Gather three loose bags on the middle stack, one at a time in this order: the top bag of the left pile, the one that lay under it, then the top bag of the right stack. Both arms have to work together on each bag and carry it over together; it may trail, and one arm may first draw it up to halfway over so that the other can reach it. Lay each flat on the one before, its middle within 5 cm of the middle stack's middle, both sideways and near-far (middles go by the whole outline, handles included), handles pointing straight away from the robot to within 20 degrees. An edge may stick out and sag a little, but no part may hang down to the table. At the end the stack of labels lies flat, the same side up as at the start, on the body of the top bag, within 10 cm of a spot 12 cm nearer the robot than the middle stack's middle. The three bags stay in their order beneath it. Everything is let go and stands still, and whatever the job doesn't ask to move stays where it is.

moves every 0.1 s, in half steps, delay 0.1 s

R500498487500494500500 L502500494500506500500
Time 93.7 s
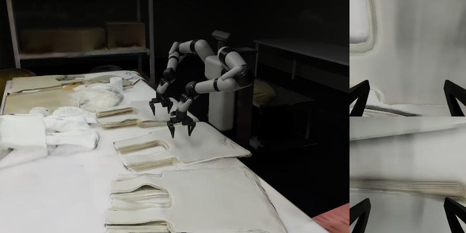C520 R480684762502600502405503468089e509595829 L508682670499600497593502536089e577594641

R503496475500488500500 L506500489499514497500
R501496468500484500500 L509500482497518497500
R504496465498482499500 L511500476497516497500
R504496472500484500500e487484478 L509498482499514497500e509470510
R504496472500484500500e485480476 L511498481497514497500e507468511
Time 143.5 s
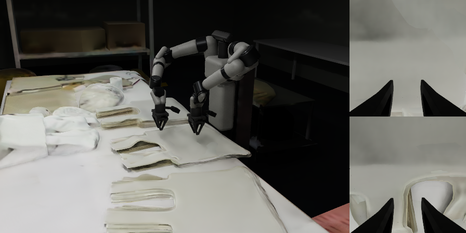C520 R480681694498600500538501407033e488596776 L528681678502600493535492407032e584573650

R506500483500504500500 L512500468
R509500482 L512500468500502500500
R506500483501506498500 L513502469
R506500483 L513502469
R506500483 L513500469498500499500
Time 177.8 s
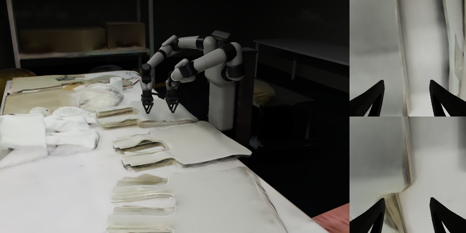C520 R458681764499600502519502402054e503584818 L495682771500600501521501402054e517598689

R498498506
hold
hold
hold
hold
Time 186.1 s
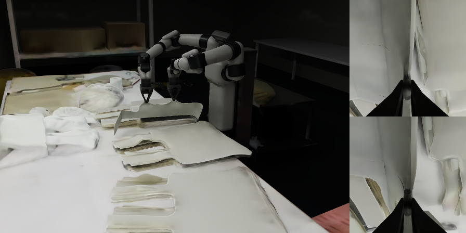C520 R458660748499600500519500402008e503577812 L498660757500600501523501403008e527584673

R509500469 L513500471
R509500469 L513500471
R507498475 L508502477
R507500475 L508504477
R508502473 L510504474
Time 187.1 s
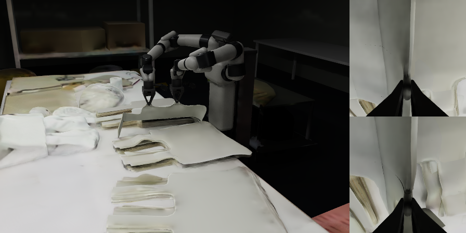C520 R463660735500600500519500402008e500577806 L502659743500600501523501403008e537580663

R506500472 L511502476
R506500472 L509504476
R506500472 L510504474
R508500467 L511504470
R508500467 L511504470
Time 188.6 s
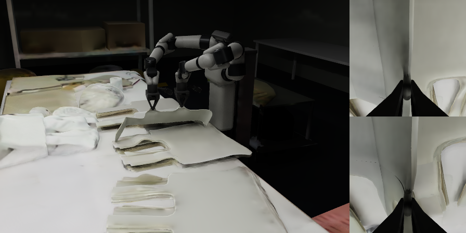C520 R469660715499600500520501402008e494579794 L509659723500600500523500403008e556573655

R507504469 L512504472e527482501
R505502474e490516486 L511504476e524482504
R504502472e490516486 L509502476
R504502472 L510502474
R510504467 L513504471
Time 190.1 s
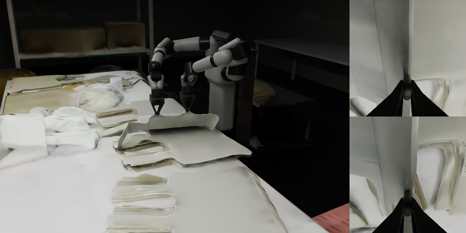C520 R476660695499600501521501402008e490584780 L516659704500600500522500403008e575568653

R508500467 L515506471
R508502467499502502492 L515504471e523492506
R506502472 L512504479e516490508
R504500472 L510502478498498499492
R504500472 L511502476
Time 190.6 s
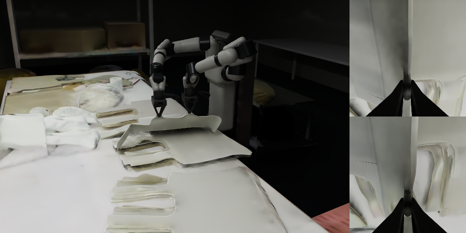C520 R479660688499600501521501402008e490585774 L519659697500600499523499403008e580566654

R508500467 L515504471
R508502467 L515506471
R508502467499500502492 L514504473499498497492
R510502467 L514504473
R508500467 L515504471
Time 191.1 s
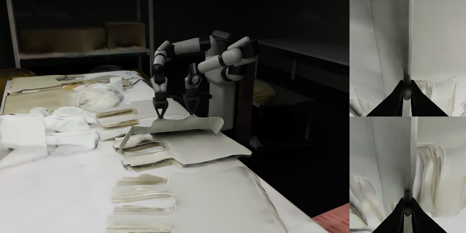C520 R481660681500600501521501402008e490587768 L521659691500600498523498403008e585566654

R506500472 L511506474498500499492
R506502472 L512506479
R506504472e508496473 L513506477498498499492
R508504467497502501492e509496469 L514506473
R510502467 L515506471499498497492
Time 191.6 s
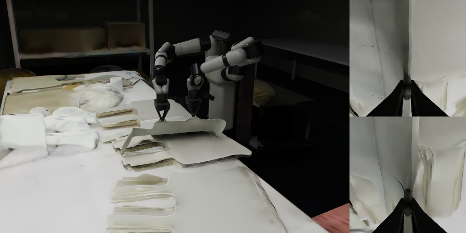C520 R484661675500600501522501402008e491588762 L524659685500600495524495403008e589567655

R508502467 L517508472
R508504465496502501492 L517508472499498497492
R508504465 L517508472
R505504474 L512506479
R505506474496502501492 L510510478499498497492
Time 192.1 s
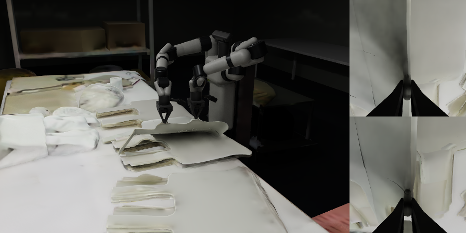C520 R487662669500600500523500403008e493589756 L527660678501600494524494403008e593567655

R504510472494500500492 L513514477
R507514469492500499492 L514516473497498497492
R510514467492500499492 L514516473
R510514467492502499492 L516518474
R510512467492502499492 L517518472499498497492
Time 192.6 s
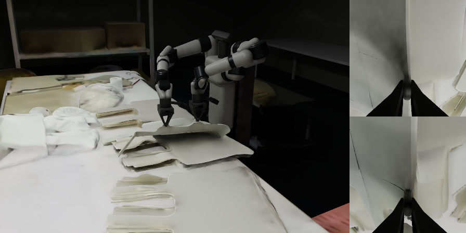C520 R488664663501600497523497403008e493592753 L529662673501600492525492403008e595568655

R510512467492500499492 L516518474
R504508476493502502492 L511512483
R506512479492500499492 L511516483
R504516476489502500492 L511522481498498499492
R508520471488500498492 L516526480
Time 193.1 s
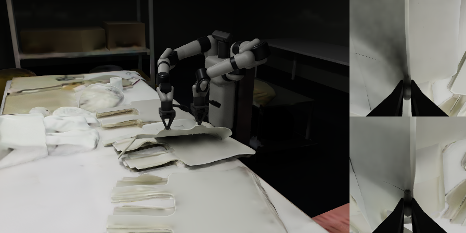C520 R491666658502600491523491403008e494595750 L531665668501599490525490404008e597569655

R508520471488500498492 L515526482
R506522472488502498492 L513524481501498498492
R508522473489500500492 L515526482499496496492
R508522473489500500492 L515526482
R504516478490500498492 L512522485
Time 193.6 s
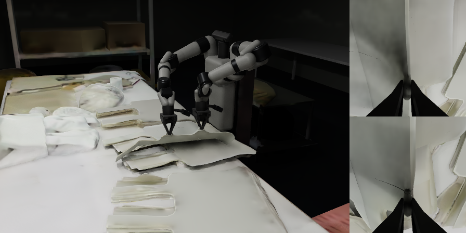C520 R493671652505598483524483404008e494599748 L533669663502599488526488404008e597570654

R503518480490502498492 L513522488
R504520478491500501492 L514526486500498500492
R507524475489500500492 L517530483
R506522472490500498492 L515528482499498497492
R504524476490502498492 L514528484
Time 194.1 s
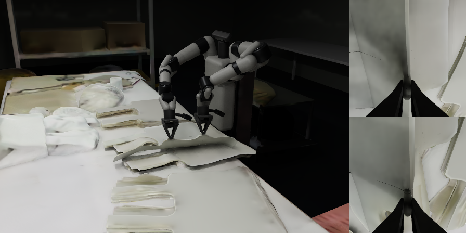C520 R495676647506597477524476406008e495603746 L535674658502599487527487405008e597571654

R505522474489500500492 L514528484
R505522474489500500492 L514530484499498496492
R502516482492502499492 L512522490
R503518486 L513524492
R500524483494500500492 L510528489
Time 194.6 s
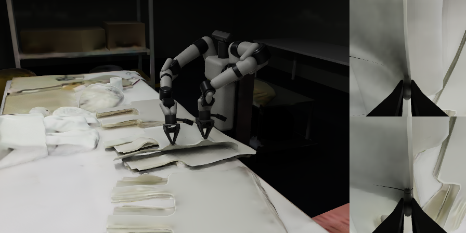C520 R497680642508595470524469408008e497607743 L537678654503599485528485405008e596572653

R502528482493500502492 L513532488
R504530482494500500492 L515534488499498497492
R502528482 L515532488
R502526482494502500492 L513532488
R501520485493502502492 L512526490
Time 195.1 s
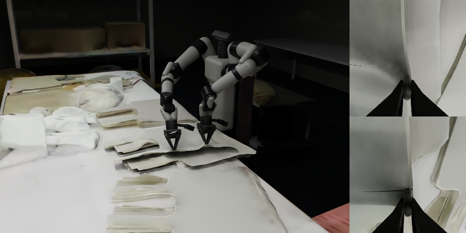C520 R499686638510594467524466409008e499611740 L539684650503599484528484406008e595573652

R503520491 L515526495
R505522493 L514526497
R505522493 L518526496
R503520492 L516524497499500497492
R500518494 L513522498
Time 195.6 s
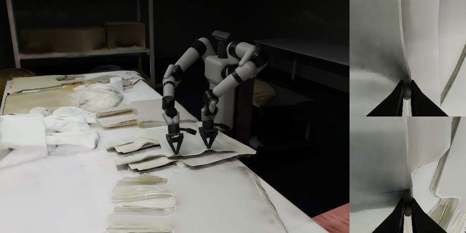C520 R501691637510593466525464410008e501614738 L541689649504599484528484406008e594575651

R500516494499502502492 L513520498
R500514494 L513518498
R501510496 L515514499
R504508499 L518512504
R504506499499502502492 L515510505
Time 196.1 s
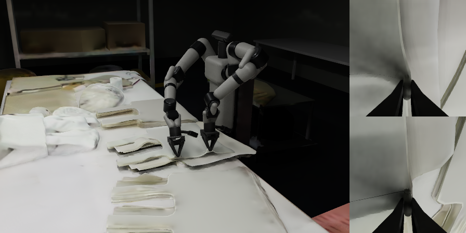C520 R503694637510594466525465410008e502615737 L543692648504598483528483406008e593575651

R505504498 L515510505
R504504499 L513508505
R506504500 L515508505
R504504499499504502492 L514508509
R501506503 L511508510
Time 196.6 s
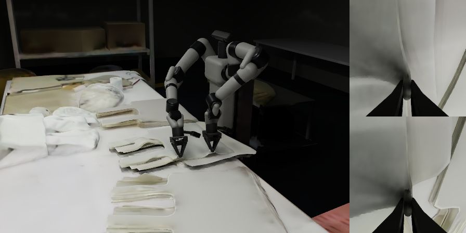C520 R506694636510594466526465410008e502616737 L546693648505598482528482406008e595575651

R503506503 L511508510
R503506503502502501492 L512506509e513508498
R503506503 L511506510e513508498
R506506502 L516508510
R506504502 L516508508
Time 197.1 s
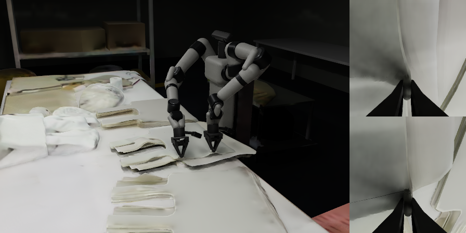C520 R508695637509594467526466410008e502616738 L548693649504599483529483406008e597576651

L510506508
R497504501 L505506508
R494504500 L504504508
R494504500 L504504508
R496504501 L504504508
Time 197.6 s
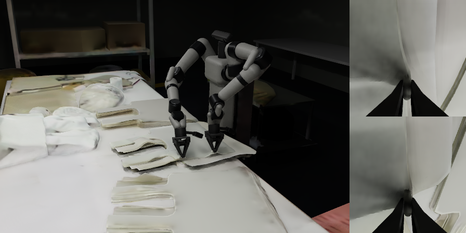C520 R509695637509594467526465410008e502616738 L549694649504598483529483406008e598576651

R496502501 L502504507
R494502500 L502504505
R496500501 L503502503
R496500499 L503502503
R496500501 L503502503
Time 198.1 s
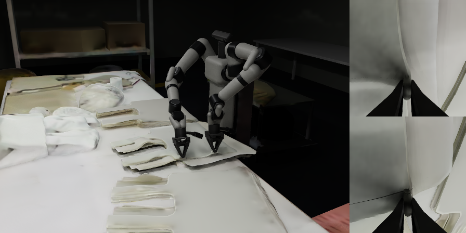C520 R509695637509594467525465410008e502617738 L549694649504598483529483406008e598576651

hold
hold
R496502501
hold
R498500499500500500519 L500500500500500500518
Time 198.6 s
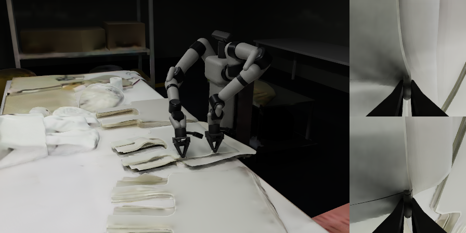C520 R509695637509594467525465410008e502617738 L549694649504599483529483406008e598576651

R498500499500500500519 L500500500500500500518
R498500499500500500516 L500500500500500500516
R504498499 L494498498
R505498498 L495496496
L495496496
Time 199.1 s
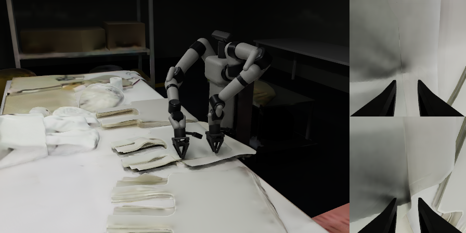C520 R508696637509594467525466409025e502617738 L550694650505599484529483406025e598576651

R504498499 L497498497
R502488501500502500508 L499488497498500499508
R497476503502504501508 L499476497498500499508
R494470506503506499506 L497468497499500502506
R488470509503506499500 L498468493
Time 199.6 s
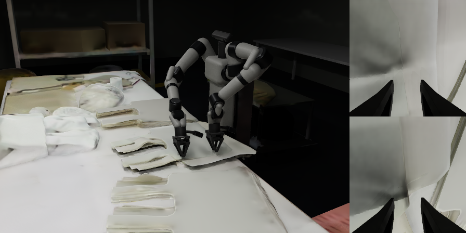C520 R509693637509594467523466409032e501616739 L550692650505598483527483405032e599576652

R488472509503506499500 L500468494
R490474509503506499500 L497470497
R488476510505510498500 L499474496
R484478515505514498500 L500478494
R479478518505514498500 L500478494
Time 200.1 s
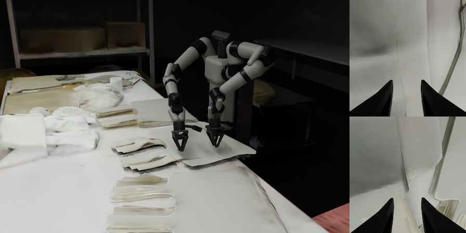C520 R507686639508595468517468407033e498612741 L550686649505598483527483405033e603574654

R480480520505514498500 L499478496
R481482517505514498500 L499482496
R483484517506514496500 L500484494
R481484518506514496500 L502484494
R477484522506516496500 L502484494
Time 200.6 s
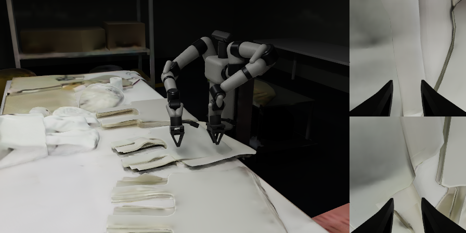C520 R503682643507595471505471404033e496610745 L550681648505598483528482406033e606573656

R477486522506518496500 L501484496
R481486518506514496500 L499486496
R482488519505514498500 L499486496
R481486518505516498500 L499486496
R480486520505516498500 L500486494
